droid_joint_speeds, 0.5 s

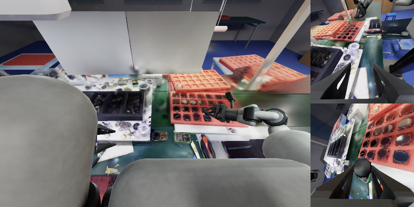R joints 24 38 33 -133 89 71 1, 441 -227 176, 58 61 -54, 16 -74 -66, 45. L joints -42 96 -88 -104 29 -52 -31, 283 239 197, 28 -86 -44, -96 -24 -13, 55. Torso joints 639. Base. Camera 65 60 635, 69 0 -72, 0 -100 0

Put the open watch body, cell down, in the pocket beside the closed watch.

[-0.20, 0.17, -0.25, 0.10, -0.27, -0.04, 0.56, 0.62, 0.13, 0.21, 0.00, 0.41, 0.30, -0.08, -0.41, 0.38, 0.000, 0.000, 0.000, 0.000]
